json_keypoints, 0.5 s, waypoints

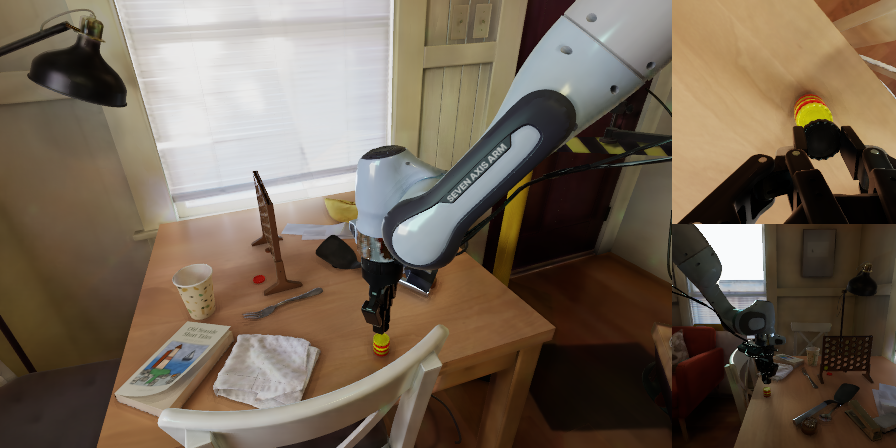R 604 16 80, 0 -1 -100, -1 100 -1, 31. Camera 422 516 584, 42 -78 -47, -89 -45 -6
{"arm": {"points": [603.9, 16.8, 200.1, 604.0, -9.3, 80.3, 603.7, 41.5, 80.0]}}

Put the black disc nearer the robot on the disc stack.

{"arm": {"points": [601.2, 17.3, 171.7, 601.5, 6.7, 51.7, 601.4, 26.8, 51.6]}}
